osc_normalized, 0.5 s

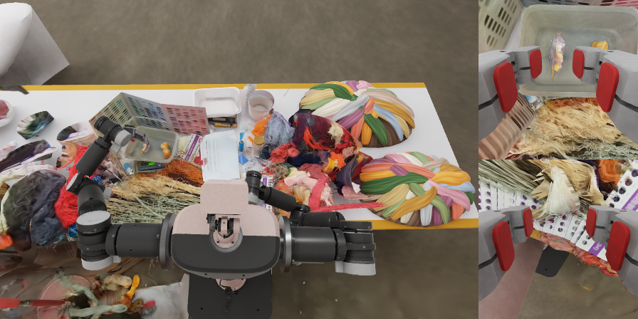R 262 -67 92, 0 5 -100, 40 -92 -5, 79. L 580 485 219, 39 2 -92, -13 -99 -7, 46. Camera -170 -33 1473, 46 0 -89, 2 -100 1

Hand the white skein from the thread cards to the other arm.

[-0.013, -0.017, -0.047, -0.041, 0.008, 0.005, -0.48, 0.000, 0.000, 0.000, 0.000, 0.000, 0.000, 0.13]
